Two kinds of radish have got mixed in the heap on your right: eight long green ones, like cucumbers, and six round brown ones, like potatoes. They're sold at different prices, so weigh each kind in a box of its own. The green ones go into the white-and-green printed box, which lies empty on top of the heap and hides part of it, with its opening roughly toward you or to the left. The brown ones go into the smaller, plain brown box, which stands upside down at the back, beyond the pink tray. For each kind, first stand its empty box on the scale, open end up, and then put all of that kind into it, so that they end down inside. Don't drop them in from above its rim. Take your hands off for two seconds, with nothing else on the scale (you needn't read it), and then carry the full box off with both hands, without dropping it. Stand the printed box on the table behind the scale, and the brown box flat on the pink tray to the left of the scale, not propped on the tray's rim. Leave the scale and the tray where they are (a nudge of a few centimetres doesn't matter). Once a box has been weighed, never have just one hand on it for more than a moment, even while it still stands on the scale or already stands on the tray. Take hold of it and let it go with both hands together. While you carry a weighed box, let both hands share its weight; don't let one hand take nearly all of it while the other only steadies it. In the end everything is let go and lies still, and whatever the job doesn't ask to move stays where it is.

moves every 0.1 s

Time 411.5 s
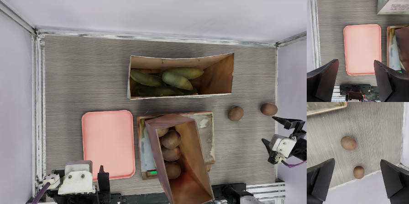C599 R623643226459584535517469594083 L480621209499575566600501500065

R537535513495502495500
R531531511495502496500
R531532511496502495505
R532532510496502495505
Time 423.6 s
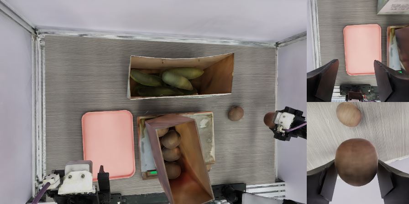C599 R647664231467592521526487596065 L480621209499575566600501500065

R443452485506497508490
R441447483507497509490
R442448480507498510490
R434446477506497511490
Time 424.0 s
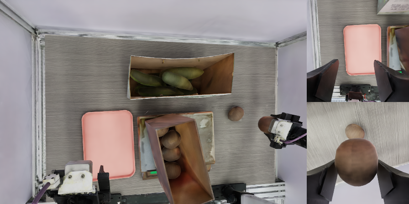C599 R631653228462589524522484596065 L480621209499575566600501500065

R445455480506497509490
R442452477506497510490
R443452475507497511490
R436447473508497512490
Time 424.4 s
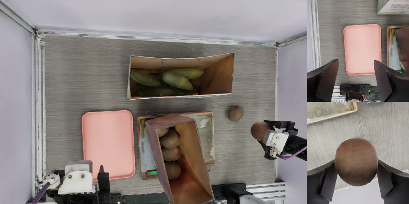C599 R616644224456586525518481596065 L480621209499575566600501500065

R447455476507497511490
R447453473507497512490
R447453472507497512490
R445454473507496512490
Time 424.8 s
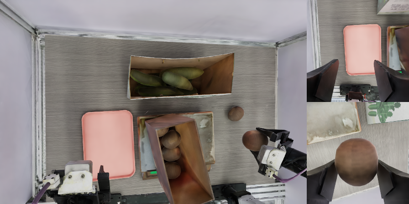C599 R601634219449582527515477596065 L480621209499575566600501500065

R444455472507494512490
R452458473506496511490
R467466479505499509490
R466469480504498509490
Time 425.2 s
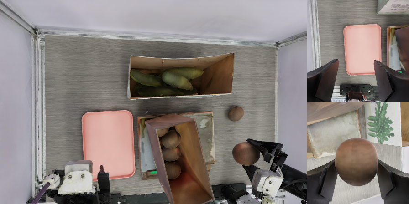C599 R587624212441576528510473596065 L480621209499575566600501500065

R465473482504497508490
R459470481505496509490
R467476485504497507490
R467479486504498507490
